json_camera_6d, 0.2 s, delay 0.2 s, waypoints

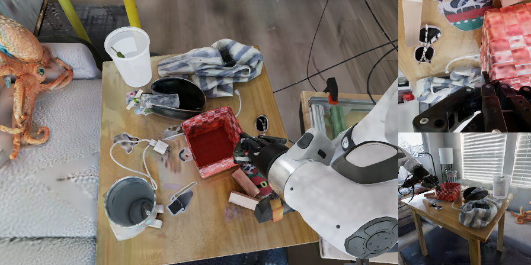R 107 14 629, -32 -34 89, -94 21 -26, 3. Camera 649, 0 -45 -89
{"arm": {"position": [0.107, 0.014, 0.629], "rotation": [0.094, 0.919, 0.384, -0.943, 0.206, -0.262], "gripper": 0.003}}

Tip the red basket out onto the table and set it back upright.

{"arm": {"position": [0.101, 0.014, 0.626], "rotation": [0.123, 0.908, 0.401, -0.934, 0.243, -0.263], "gripper": 0.000}}
